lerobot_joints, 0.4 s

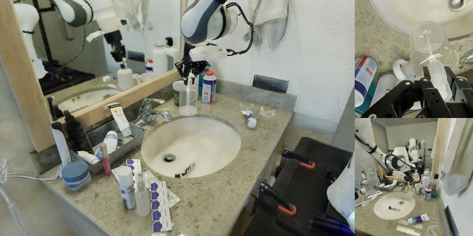R joints 8 19 -20 -121 6 152 9, 622 -139 167, 21 -10 -97, 43 90 0, 26. Camera 112 575 504, 54 -68 -50, -78 -62 0
{"j1.pos": 7.7, "j2.pos": 19.4, "j3.pos": -19.8, "j4.pos": -120.8, "j5.pos": 5.6, "j6.pos": 152.2, "j7.pos": 9.1, "grip.pos": 30}

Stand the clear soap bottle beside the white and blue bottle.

{"j1.pos": 10.9, "j2.pos": 14.2, "j3.pos": -27.7, "j4.pos": -127.9, "j5.pos": -0.5, "j6.pos": 153.2, "j7.pos": 24.8, "grip.pos": 0}
